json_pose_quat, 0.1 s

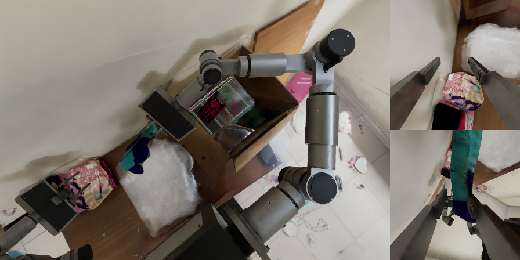R 385 -100 470, 9 82 -57, -90 -18 -40, 29. L 428 189 356, 27 -55 -79, -95 -4 -29, 50. Camera 208 -180 1114, 14 -10 -98, -62 -79 0
{"right": {"position": [0.385, -0.100, 0.470], "rotation": [0.410, -0.738, 0.492, 0.213], "gripper": 0.029}, "left": {"position": [0.428, 0.189, 0.356], "rotation": [0.098, 0.653, -0.684, 0.309], "gripper": 0.050}}

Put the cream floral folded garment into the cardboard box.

{"right": {"position": [0.367, -0.141, 0.511], "rotation": [0.472, -0.785, 0.358, 0.182], "gripper": 0.000}, "left": {"position": [0.403, 0.213, 0.315], "rotation": [0.067, 0.658, -0.708, 0.249], "gripper": 0.051}}
